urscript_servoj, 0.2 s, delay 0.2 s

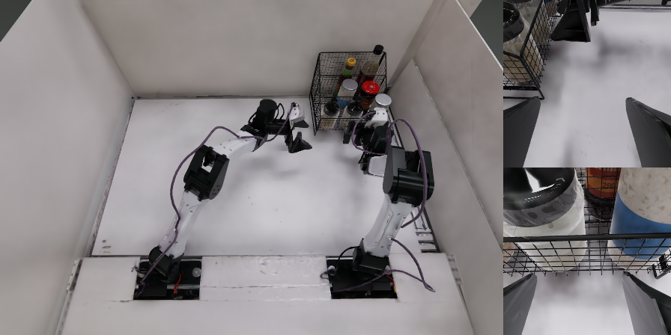R joints -13 116 53 52 -13 -2, 515 -382 66, 97 0 -25, -1 -100 -2, 91. L joints -35 145 116 15 54 11, 455 -168 114, 1 -99 -15, -100 -1 2, 92. Camera -147 33 940, 49 0 -87, -1 -100 -1
servoj([-0.2313, 2.0319, 0.9168, 0.9029, -0.2182, -0.0297]) # right
rq_move(1) # right
servoj([-0.6060, 2.5357, 2.0234, 0.2620, 0.9407, 0.1934]) # left
rq_move(0) # left

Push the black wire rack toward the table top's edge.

servoj([-0.2569, 1.9945, 0.8950, 1.0142, -0.2790, -0.0397]) # right
